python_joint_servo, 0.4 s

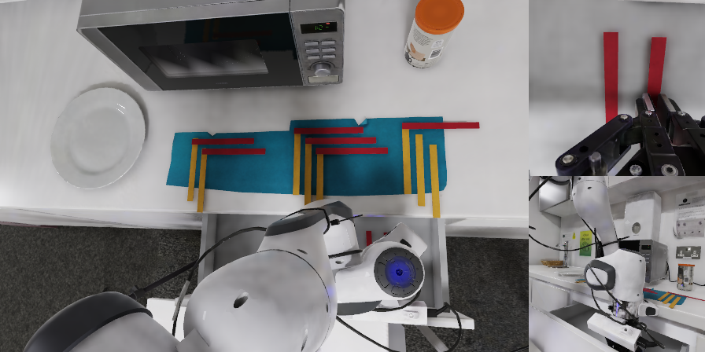R joints -12 19 -24 -153 44 166 -80, 277 -270 -177, 1 3 -100, -5 100 3, 11. Camera 293 -198 714, 20 21 -96, 5 -98 -20
arm.servo_j([-0.213, 0.329, -0.412, -2.666, 0.767, 2.891, -1.403])
arm.gripper.move(0.011)

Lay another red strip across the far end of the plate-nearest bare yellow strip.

arm.servo_j([0.099, -0.059, -0.887, -2.762, 0.073, 2.714, -0.654])
arm.gripper.move(0.000)
